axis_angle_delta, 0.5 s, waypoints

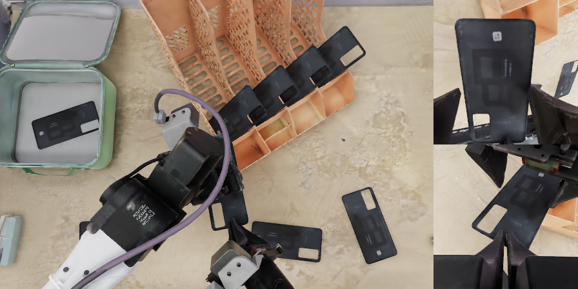R 224 -13 171, 71 57 -41, 69 -69 23, 2. L 306 11 143, 30 -30 -91, 26 -89 38, 76. Camera 299 1 713, 13 2 -99, -1 -100 -2

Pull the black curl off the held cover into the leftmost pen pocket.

right position: -0.9 0.1 3.4; rotation: -0.24 0.64 0.73 2.2; gripper: 0.0
left position: 0.2 1.3 -0.1; rotation: 0.20 -0.23 -0.95 6.8; gripper: 6.0
